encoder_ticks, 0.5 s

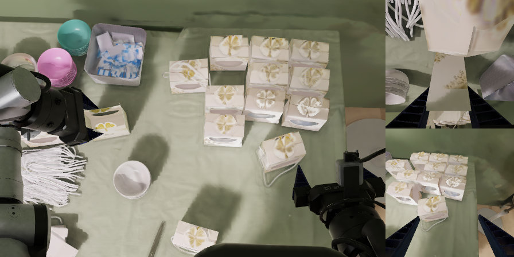R joints 24 -12 7 -134 -14 48 -94, 340 -220 185, 80 13 -58, 15 -99 -1, 103. L joints -43 30 3 -39 54 77 6, 453 263 76, 12 -39 -91, 98 22 4, 53. Camera 125 39 1172, 28 1 -96, 3 -100 0
2324,1916,2123,519,1893,2596,974,103,1557,2386,2087,1603,2660,2921,2113,53

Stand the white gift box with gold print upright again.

2324,1916,2123,519,1893,2596,974,103,1563,2386,2087,1589,2659,2923,2103,70
